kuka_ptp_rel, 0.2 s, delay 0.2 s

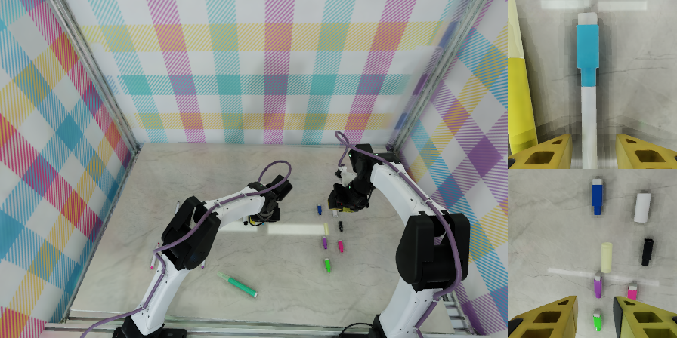R joints 4 107 89 -66 -15 6, 367 -237 127, 7 26 -96, 0 -97 -26, 23. L joints -42 134 103 -44 -14 -40, 401 -4 13, 34 2 -94, 0 -100 -2, 28. Camera -80 4 868, 63 3 -77, 3 -100 -2

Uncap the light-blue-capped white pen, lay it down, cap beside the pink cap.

R: GRIP(42.7)
L: PTP_REL {A1 0.00, A2 -0.14, A3 0.30, A4 -0.17, A5 -0.06, A6 0.01}
L: GRIP(0.0)
